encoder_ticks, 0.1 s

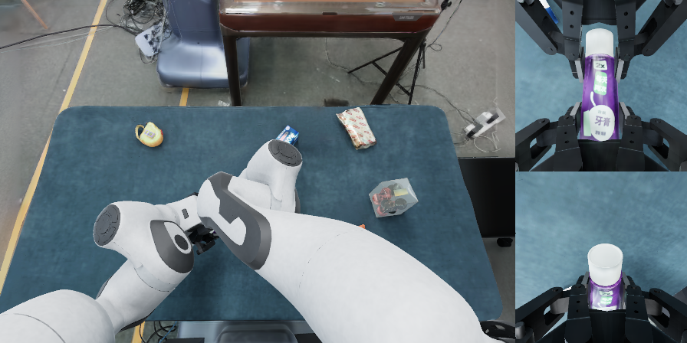R joints 28 9 -1 -136 41 140 18, 420 35 118, -15 40 -91, -93 -36 0, 31. L joints 7 -4 -30 -156 -66 159 61, 399 84 110, 16 -39 -91, -93 -37 0, 40. Camera 240 -35 874, 39 -2 -92, -3 -100 0
2370,2154,2035,501,2520,3644,2247,31,2133,2008,1707,273,1302,3858,2747,40

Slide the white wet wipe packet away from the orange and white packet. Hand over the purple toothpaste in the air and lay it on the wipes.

2370,2154,2035,501,2520,3644,2247,55,2133,2008,1707,273,1302,3858,2747,0
